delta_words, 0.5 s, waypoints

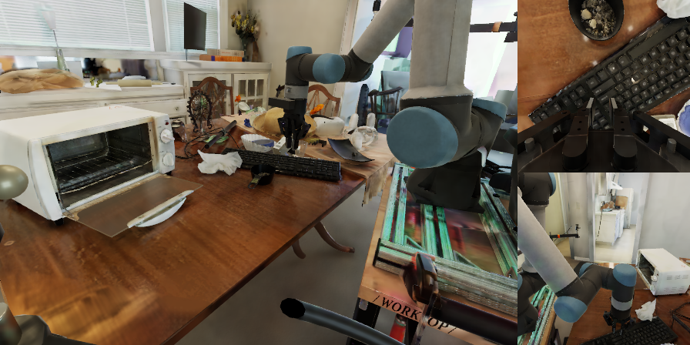R 127 274 864, 2 100 -1, -65 2 76, 21. Camera 374, 2 41 91, 100 -4 0

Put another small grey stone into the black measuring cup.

R right 235 down 19 away 107 tipnear 4 cw 3 tipright 1 open 1
